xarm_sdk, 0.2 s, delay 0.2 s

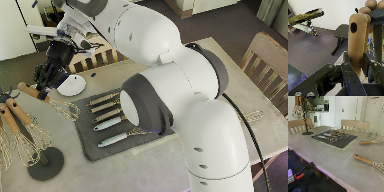R 526 309 387, -64 66 -40, 77 56 -31, 23. Camera -28 204 958, 59 -24 -77, -37 -93 0
arm.set_servo_cartesian([525.6, 309.5, 387.2, -142.3, -59.8, 92.5])
arm.set_gripper_position(223)

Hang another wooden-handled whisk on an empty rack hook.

arm.set_servo_cartesian([526.7, 323.7, 375.1, -142.7, -59.6, 92.3])
arm.set_gripper_position(0)
